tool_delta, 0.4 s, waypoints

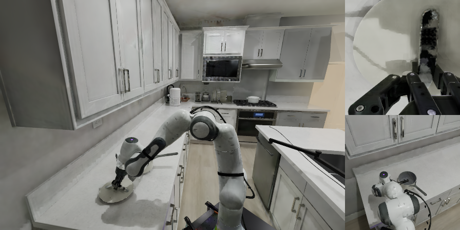R -339 684 814, -34 94 8, -23 0 -97, 21. Camera 723, 0 27 96, 100 0 0

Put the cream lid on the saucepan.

R460478382500501500479
